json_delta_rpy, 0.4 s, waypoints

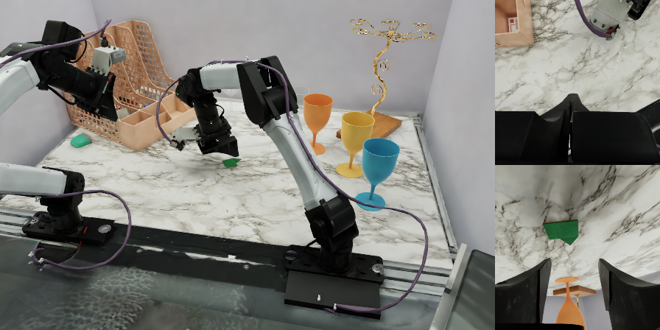R 361 4 50, 20 -12 -97, 84 53 11, 57. L 188 245 220, 67 -38 -64, -48 -87 2, 0. Camera -641 -243 687, 81 16 -56, 19 -98 0

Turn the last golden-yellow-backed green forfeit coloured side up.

{"right": {"position": {"x": -11.8, "y": -1.5, "z": -8.3}, "rotation": {"roll": -1.2, "pitch": 3.2, "yaw": 1.6}}, "left": {"position": {"x": 0.2, "y": 0.8, "z": -0.3}, "rotation": {"roll": 0.4, "pitch": 0.0, "yaw": -0.1}}}
